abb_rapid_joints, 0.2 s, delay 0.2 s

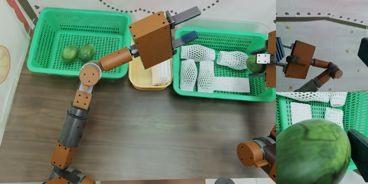R joints 140 -108 92 99 -6 -129 99, 510 -285 172, 31 22 -93, 95 -9 30, 63. L joints -108 -103 114 -101 -68 47 -41, 550 -54 321, 35 -92 18, 2 20 98, 88. Camera 186 106 823, 34 -3 -94, -2 -100 2
T_ROB_R: MoveAbsJ [140.2,-108.3,92.4,98.9,-5.8,-129.2,98.5], vmax, fine, tool0;
T_ROB_R: g_MoveTo 63.3;
T_ROB_L: MoveAbsJ [-107.9,-102.8,114.1,-101.1,-67.9,46.7,-40.7], vmax, fine, tool0;
T_ROB_L: g_MoveTo 88.0;

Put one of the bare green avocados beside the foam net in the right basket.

T_ROB_R: MoveAbsJ [140.7,-108.3,92.4,98.7,-9.4,-132.7,94.4], vmax, fine, tool0;
T_ROB_R: g_MoveTo 59.2;
